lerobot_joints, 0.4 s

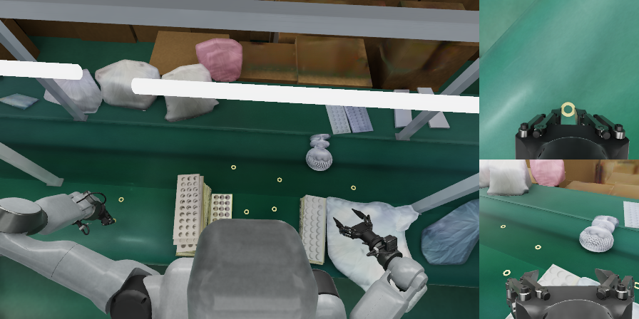R joints 83 -73 -86 116 5 -29 -80, 295 -447 223, 75 33 -57, 40 -91 -1, 89. L joints 114 29 -16 -88 115 -9 -24, 296 564 49, 0 1 -100, 74 67 0, 22. Camera 28 -21 1280, 43 0 -90, 1 -100 1
{"right_j1.pos": 83.1, "right_j2.pos": -73.2, "right_j3.pos": -85.9, "right_j4.pos": 115.9, "right_j5.pos": 4.9, "right_j6.pos": -28.9, "right_j7.pos": -79.9, "right_grip.pos": 100, "left_j1.pos": 114.0, "left_j2.pos": 28.6, "left_j3.pos": -16.0, "left_j4.pos": -87.8, "left_j5.pos": 114.6, "left_j6.pos": -9.1, "left_j7.pos": -23.6, "left_grip.pos": 25}

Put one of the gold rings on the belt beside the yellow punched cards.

{"right_j1.pos": 83.1, "right_j2.pos": -73.2, "right_j3.pos": -85.9, "right_j4.pos": 115.9, "right_j5.pos": 4.9, "right_j6.pos": -28.9, "right_j7.pos": -79.9, "right_grip.pos": 100, "left_j1.pos": 115.2, "left_j2.pos": 30.4, "left_j3.pos": -18.9, "left_j4.pos": -87.2, "left_j5.pos": 115.7, "left_j6.pos": -9.2, "left_j7.pos": -25.4, "left_grip.pos": 17}
